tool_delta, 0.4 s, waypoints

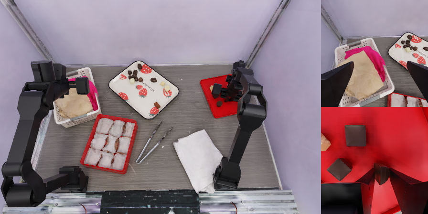R 356 900 536, 4 100 9, 95 -1 -31, 19. L -363 636 464, -3 65 76, 100 3 1, 86. Camera 920, 0 88 48, 100 0 0

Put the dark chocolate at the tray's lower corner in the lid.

R500501500500500500523 L500500500500500500501
